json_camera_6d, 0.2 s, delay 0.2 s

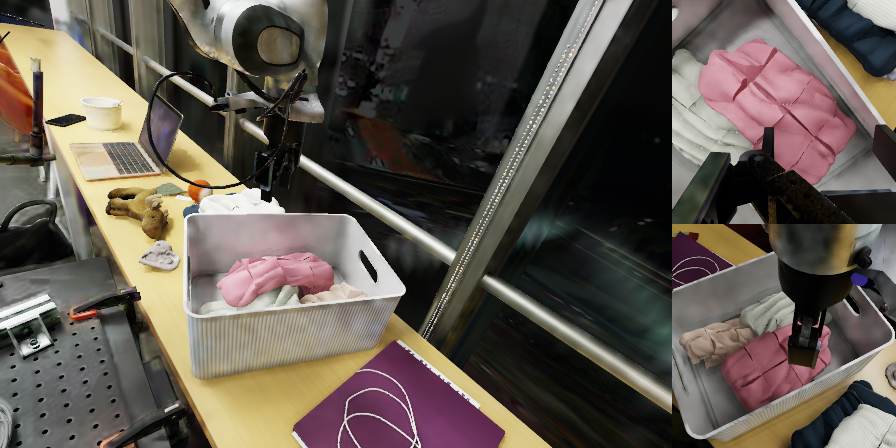R -122 -66 679, -22 83 51, 32 -44 84, 72. Camera 548, 21 -84 -49
{"arm": {"position": [-0.122, -0.066, 0.679], "rotation": [-0.924, -0.344, 0.167, 0.316, -0.438, 0.842], "gripper": 0.072}}

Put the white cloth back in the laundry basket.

{"arm": {"position": [-0.145, -0.091, 0.730], "rotation": [-0.936, -0.320, 0.149, 0.283, -0.431, 0.857], "gripper": 0.072}}
